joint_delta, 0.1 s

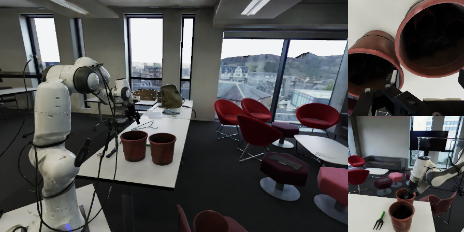R joints 21 8 22 -112 -14 135 35, 503 423 321, 29 8 -95, -28 96 0, 86. Camera 38 -740 735, 56 78 -28, 82 -57 3

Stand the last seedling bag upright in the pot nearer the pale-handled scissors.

done
